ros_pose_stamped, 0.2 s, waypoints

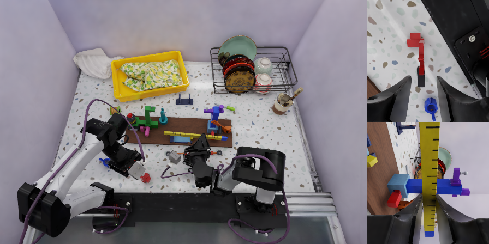R 243 -72 116, 98 17 -8, 9 -5 99, 18. L 111 203 124, -27 -42 -87, -84 53 0, 38. Camera -159 8 966, 49 -1 -87, 0 -100 1
right_pose: {position: {x: 0.2432, y: -0.0717, z: 0.1161}, orientation: {x: 0.491, y: 0.547, z: 0.533, w: 0.419}}
right_gripper: {position: 0.0177}
left_pose: {position: {x: 0.1108, y: 0.2029, z: 0.1242}, orientation: {x: 0.466, y: -0.847, z: 0.123, w: 0.225}}
left_gripper: {position: 0.0382}

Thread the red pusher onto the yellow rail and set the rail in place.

right_pose: {position: {x: 0.2431, y: -0.0717, z: 0.1161}, orientation: {x: 0.492, y: 0.548, z: 0.531, w: 0.418}}
right_gripper: {position: 0.0027}
left_pose: {position: {x: 0.1154, y: 0.1941, z: 0.1160}, orientation: {x: 0.470, y: -0.844, z: 0.123, w: 0.226}}
left_gripper: {position: 0.0387}
